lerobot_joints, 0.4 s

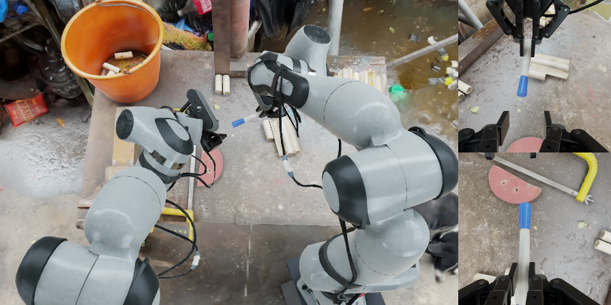R joints -17 7 13 -133 24 133 -118, 499 -267 143, -4 34 -94, 99 11 0, 18. L joints -65 14 28 -127 -76 147 104, 469 -123 176, 8 -63 -77, -98 -17 4, 46. Camera 3 -8 1372, 31 -10 -95, -30 -95 0
{"right_j1.pos": -16.8, "right_j2.pos": 6.7, "right_j3.pos": 13.5, "right_j4.pos": -133.2, "right_j5.pos": 24.4, "right_j6.pos": 133.2, "right_j7.pos": -117.7, "right_grip.pos": 20, "left_j1.pos": -64.6, "left_j2.pos": 14.0, "left_j3.pos": 28.2, "left_j4.pos": -126.5, "left_j5.pos": -75.8, "left_j6.pos": 146.7, "left_j7.pos": 103.8, "left_grip.pos": 52}

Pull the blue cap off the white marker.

{"right_j1.pos": -16.6, "right_j2.pos": 6.7, "right_j3.pos": 13.2, "right_j4.pos": -133.2, "right_j5.pos": 24.4, "right_j6.pos": 133.1, "right_j7.pos": -117.8, "right_grip.pos": 0, "left_j1.pos": -62.8, "left_j2.pos": 18.6, "left_j3.pos": 26.6, "left_j4.pos": -122.6, "left_j5.pos": -80.1, "left_j6.pos": 144.9, "left_j7.pos": 109.6, "left_grip.pos": 51}
